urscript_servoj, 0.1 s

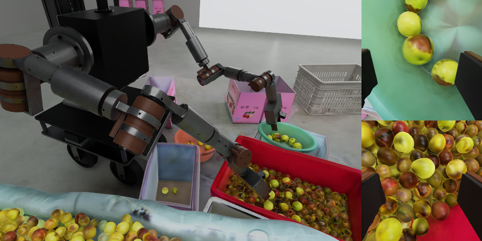R joints -15 82 132 42 -79 12 7, 781 -111 262, 48 30 -82, 74 -65 20, 61. L joints -130 -91 114 -63 2 89 -27, 790 328 293, 31 17 -93, -8 -98 -21, 58. Torso joints 11. Base. Camera 742 -724 952, -35 75 -56, 90 43 0
servoj([-0.2664, 1.4338, 2.3095, 0.7323, -1.3710, 0.2051, 0.1173]) # right
rq_move(39) # right
servoj([-2.2701, -1.5823, 1.9967, -1.0946, 0.0337, 1.5617, -0.4676]) # left
rq_move(49) # left
set_torso([0.011])
set_base([0.000, 0.000, 0.0000])

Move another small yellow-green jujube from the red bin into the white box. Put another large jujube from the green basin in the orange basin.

servoj([-0.2843, 1.4361, 2.3314, 0.7121, -1.3684, 0.2114, 0.0919]) # right
servoj([-2.2714, -1.5823, 1.9967, -1.0753, 0.0333, 1.5447, -0.4676]) # left
rq_move(50) # left
